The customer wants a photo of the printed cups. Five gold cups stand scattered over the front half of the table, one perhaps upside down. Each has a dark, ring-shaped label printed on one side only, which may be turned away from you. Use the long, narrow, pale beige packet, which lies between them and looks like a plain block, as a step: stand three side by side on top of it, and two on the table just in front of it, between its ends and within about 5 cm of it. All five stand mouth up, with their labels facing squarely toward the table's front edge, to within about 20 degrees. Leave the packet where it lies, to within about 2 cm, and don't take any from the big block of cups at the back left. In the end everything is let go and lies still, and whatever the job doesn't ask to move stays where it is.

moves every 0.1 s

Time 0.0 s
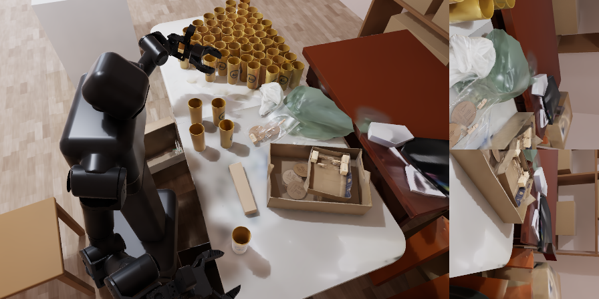C555 R513734305585526546547500412094e406761324 L499736523592526473471501404095e385755495

L497500499502503501500e496497504
L487502494506510503500e485487514
L474504490512518506500e472472527
L462508484516527510500e465458537
L453512479518534514500e468446543
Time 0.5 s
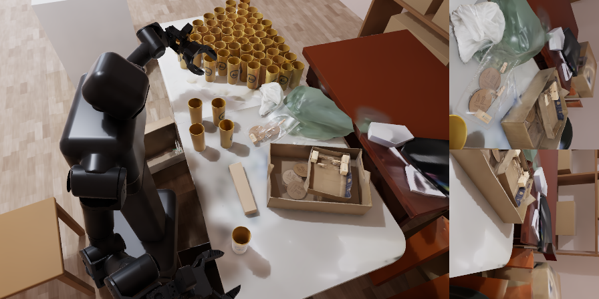C555 R513734305585526546547500412094e406761324 L487737516576542450441513421095e375743505

L446514477517538517500e476439543
L444513480515539518500e486438540
L448511486513536517500e497444534
L458508492509529515500e503457525
L473505496505518510500e505474515
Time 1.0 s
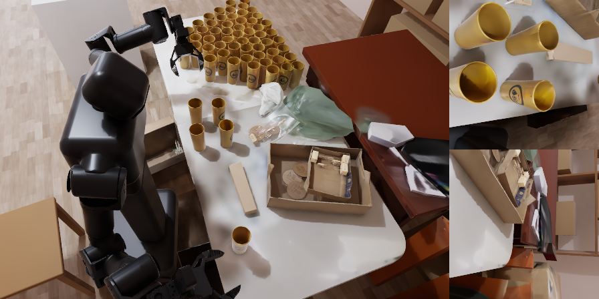C555 R513734305585526546547500412094e406761324 L463741506522569431404503473095e370718522

L490503499502507504500e502489506
L498501500
hold
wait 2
L508501496502492502500
L516503491504484504500
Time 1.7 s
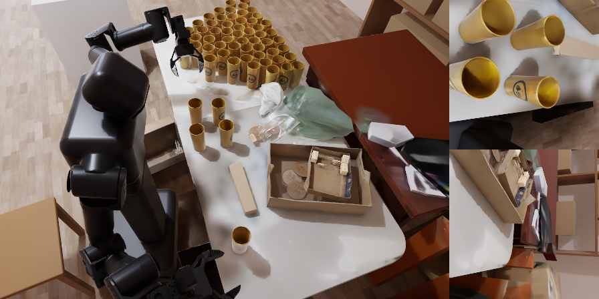C555 R513734305585526546547500412094e406761324 L464742505522572434405500468095e370715523

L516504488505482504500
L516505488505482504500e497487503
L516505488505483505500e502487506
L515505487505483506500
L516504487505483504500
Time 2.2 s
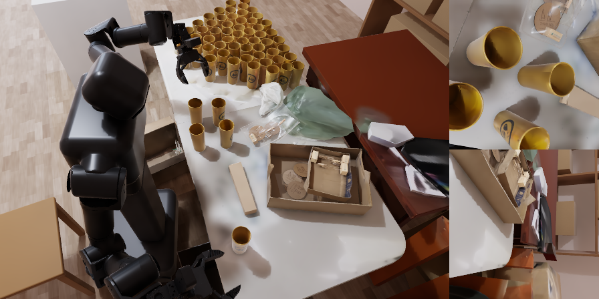C555 R513734305585526546547500412094e406761324 L474745500536579450422496437095e373711526

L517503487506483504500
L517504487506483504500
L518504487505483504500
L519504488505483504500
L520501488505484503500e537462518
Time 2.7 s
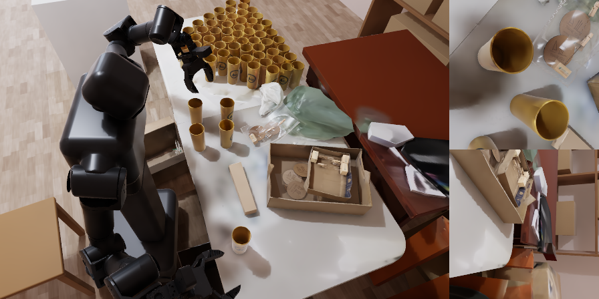C555 R513734305585526546547500412094e406761324 L482748494541585469443497418095e391712533

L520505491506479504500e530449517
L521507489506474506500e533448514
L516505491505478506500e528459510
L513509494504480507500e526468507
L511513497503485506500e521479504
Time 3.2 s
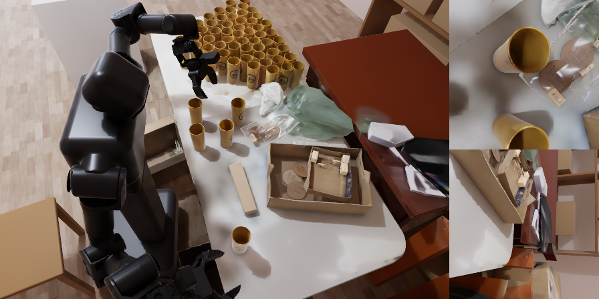C555 R513734305585526546547500412094e406761324 L489750491544588484464501407095e399699537

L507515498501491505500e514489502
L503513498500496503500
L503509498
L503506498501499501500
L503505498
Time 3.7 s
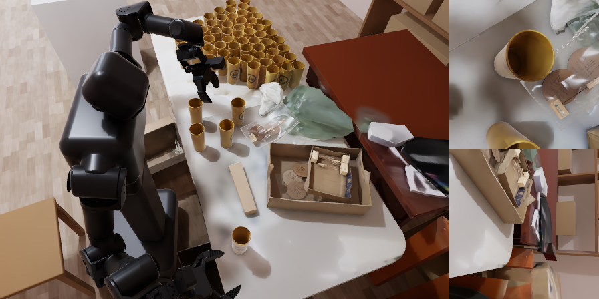C555 R513734305585526546547500412094e406761324 L492755490542590488470501405095e404696537

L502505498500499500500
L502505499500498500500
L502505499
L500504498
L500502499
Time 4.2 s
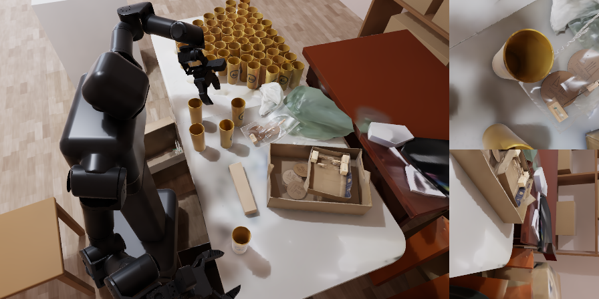C555 R513734305585526546547500412094e406761324 L493757489542590488472501404095e405696538

hold
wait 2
L504502499500499500500e504499500
L515506497499497499500e510497500
L528510495498494497500e516495500
L538513495497493495500e521493499
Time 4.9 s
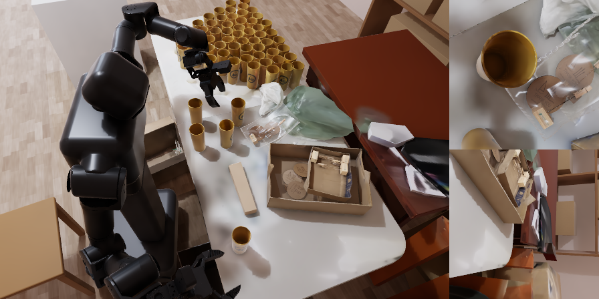C555 R513734305585526546547500412094e406761324 L502759488546588489478500403095e410694538

L542516498498493494500e523492499
L540517501499492494500e524491498
L535516503500493494500e521491497
L528512504500496494500e516492497
L517507504500498496500e510495498
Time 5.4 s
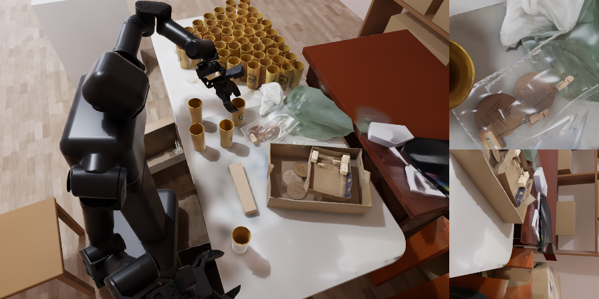C555 R513734305585526546547500412094e406761324 L520766489557582493488500401095e420690537

L506503503e504498499
hold
hold
hold
hold
L501499500500500500460
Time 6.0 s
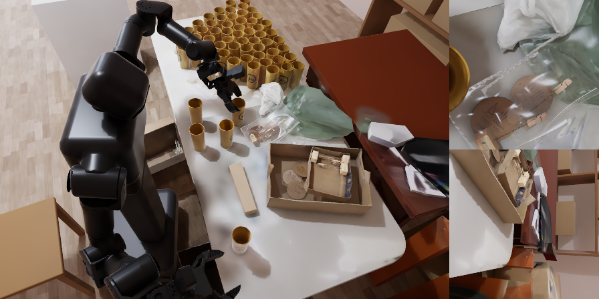C555 R513734305585526546547500412094e406761324 L521766489558581494489501401093e420690537

L501500500500500500460
L500500500500500500460
L499500500500500500474
L499500500500500500489
L500500500500500500489
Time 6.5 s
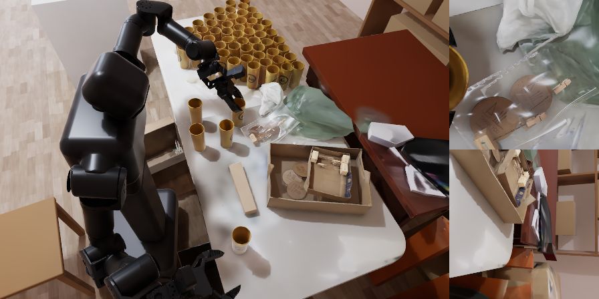C555 R513734305585526546547500412094e406761324 L521766489558581494489501401060e420689537

L500500500500500500489
L500478500
L500456500
L505441500
L504442501
L504442501
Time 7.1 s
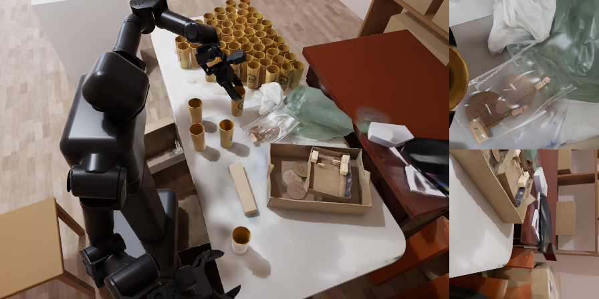C555 R513734305585526546547500412094e406761324 L520745489557582494489500401060e419686537

L504442501
L504464501
L503487501
L500500500
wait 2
L500481497500504500490
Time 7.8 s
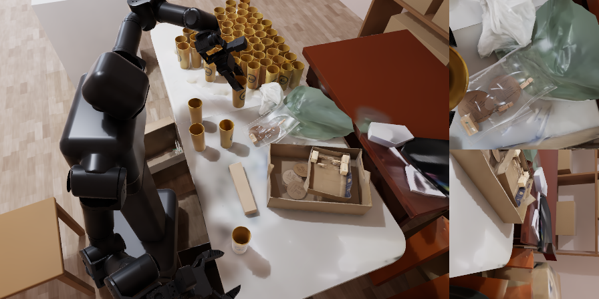C555 R513734305585526546547500412094e406761324 L520733489557582493487500401060e420682536

L499461494500508500490
L501462482500513498490
L499478471500517499490
L498492481501511500490
L498498480501510499490
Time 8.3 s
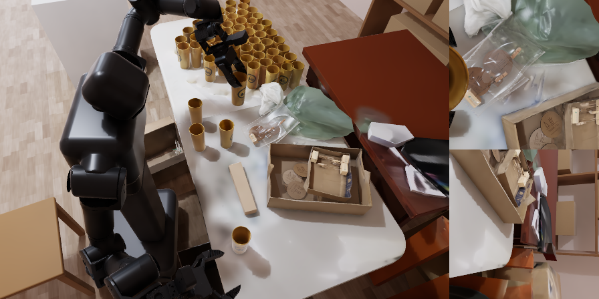C555 R513734305585526546547500412094e406761324 L519721479555581481466501406060e424675534

L495503470500515500490
L495502476501512500490
L497503477501511500490
L496506469500515500490
L496505476500512500490
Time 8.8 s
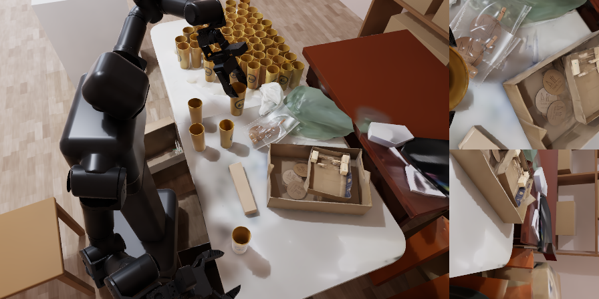C555 R513734305585526546547500412094e406761324 L517723466549582469445501417060e429672532

L496505477500512500490
L496506469500516500490
L496505475500511500490
L496506476500511500490
L495507469500516499490
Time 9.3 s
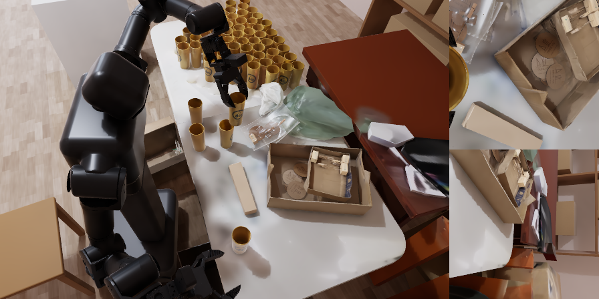C555 R513734305585526546547500412094e406761324 L516726453540581458427501432060e434670530

L495505476500512500490
L495505476500512500490
L496506469500515499490
L496505476500511500490
L496506477500512500490
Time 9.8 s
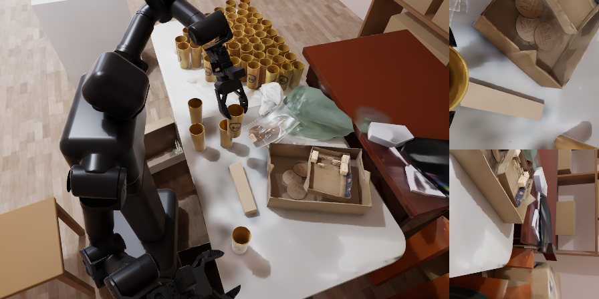C555 R513734305585526546547500412094e406761324 L514729440530581450413501450060e441667526

L496506469500516500490
L495505476500511500490
L496505477500511500490
L496507470500516500490
L496506476500512500490
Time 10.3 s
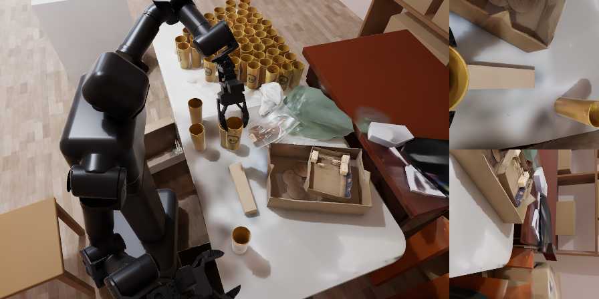C555 R513734305585526546547500412094e406761324 L512732427517582445404501473060e450666520

L497505477500511500490
L496506469500515500490
L496505476500511500490
L496506477500511500490
L496506470500516500490
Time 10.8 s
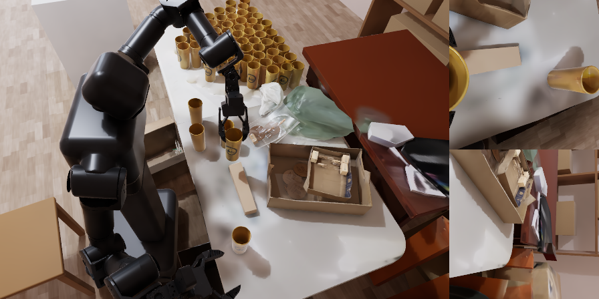C555 R513734305585526546547500412094e406761324 L510735414504582443400501496060e458665512

L496505476500512500490
L497505477499511500490
L496506470499515500490
L496506476500512501490
L497506476500512500490
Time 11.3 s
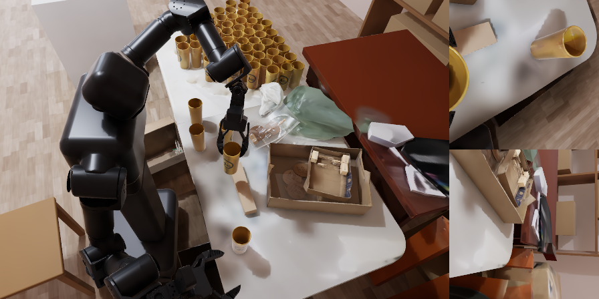C555 R513734305585526546547500412094e406761324 L508738401490582443402501518060e467666501

L496507470500515500490
L495506476500511500490
L498508477500511500490
L497511472500516500490
L496510478499511500490
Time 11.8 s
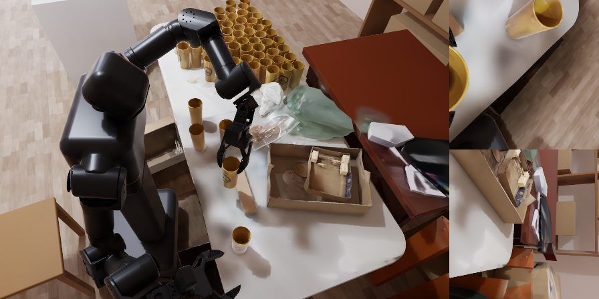C555 R513734305585526546547500412094e406761324 L506743388477582447409501542060e475669488

L498514481499511500490
L497520478500516500490
L495518482500511501490
L499521489500510501490
L500525490500513500490
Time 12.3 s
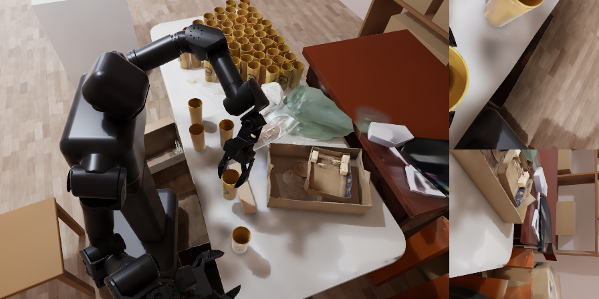C555 R513734305585526546547500412094e406761324 L505751380466582454421502561060e480676477

L498524491500511500490
L499519495500506500490
L500517498500504500490e503520495
L499516499500503501490e503521497
L499511497
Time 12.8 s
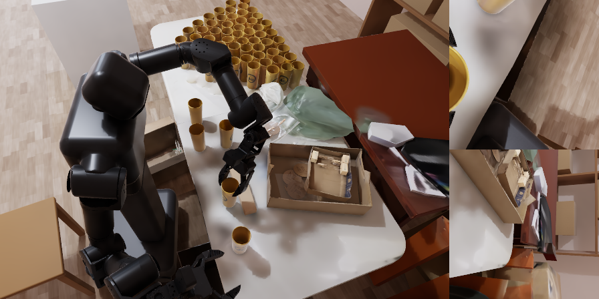C555 R513734305585526546547500412094e406761324 L505761379461582458427501569060e483686472

L500509498500502500490
L499507498
L499507499
L500506500500501500490e500512501
L500506499e500513500
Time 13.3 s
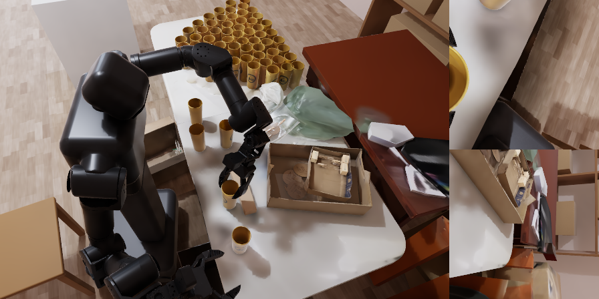C555 R513734305585526546547500412094e406761324 L505765378460582459429501571060e483689471

L499504498499501501490
L500504500
L500503499
hold
hold
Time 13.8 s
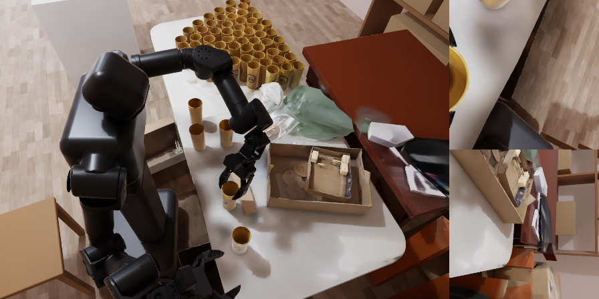C555 R513734305585526546547500412094e406761324 L505766378460582459430501571060e483691471

hold
hold
L500500500500501500527
L500499500500500500527
L500482500500500500522
L500465501500500500509
